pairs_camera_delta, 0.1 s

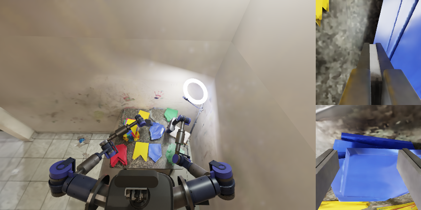R 99 271 1404, -33 50 80, -33 73 -60, 51. L -106 234 1425, 24 41 88, 97 0 -26, 0. Camera 1356, 2 -63 -78

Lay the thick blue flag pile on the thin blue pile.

R: position x=-5 y=+8 z=+0 rotation rx=-0.6 ry=+2.4 rz=+2.4 grip=-1 | L: position x=-1 y=-1 z=+8 rotation rx=+1.0 ry=+0.9 rz=+1.9
